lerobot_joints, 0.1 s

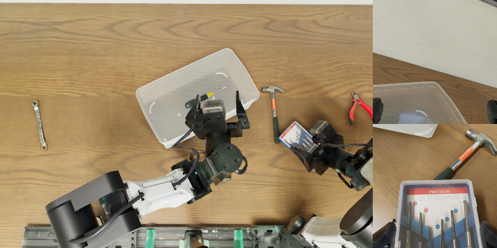R joints -41 90 33 -26 -54 -84, 259 -301 64, 59 55 -60, 69 -72 2, 69. L joints -64 100 46 50 -61 -23, 319 -50 225, 100 -3 -4, -2 -95 31, 90. Camera 30 25 903, 31 0 -95, 1 -100 0
{"right_j1.pos": -41.5, "right_j2.pos": 90.3, "right_j3.pos": 33.3, "right_j4.pos": -25.5, "right_j5.pos": -53.6, "right_j6.pos": -83.6, "right_grip.pos": 74, "left_j1.pos": -63.9, "left_j2.pos": 100.1, "left_j3.pos": 45.6, "left_j4.pos": 49.6, "left_j5.pos": -61.3, "left_j6.pos": -23.2, "left_grip.pos": 96}

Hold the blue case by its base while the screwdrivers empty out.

{"right_j1.pos": -30.0, "right_j2.pos": 73.9, "right_j3.pos": 38.0, "right_j4.pos": -25.0, "right_j5.pos": -43.0, "right_j6.pos": -55.4, "right_grip.pos": 62, "left_j1.pos": -63.9, "left_j2.pos": 100.1, "left_j3.pos": 45.6, "left_j4.pos": 49.6, "left_j5.pos": -61.3, "left_j6.pos": -23.2, "left_grip.pos": 96}
